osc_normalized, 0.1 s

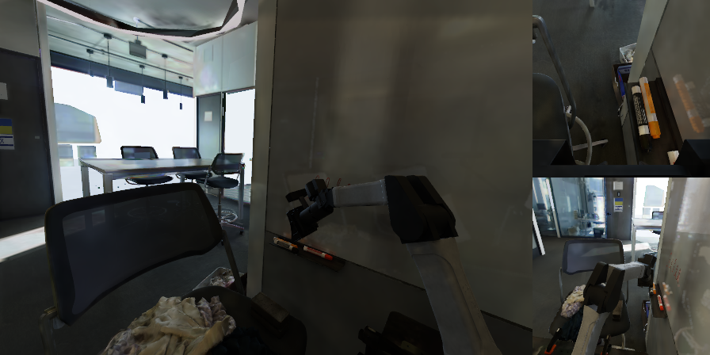R 496 -249 194, 74 -15 -66, -13 -99 8, 34. Camera 119 418 537, 62 -77 -15, -77 -63 5

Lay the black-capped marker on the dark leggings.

[0.002, -0.018, -0.011, 0.000, 0.000, 0.000, 0.05]
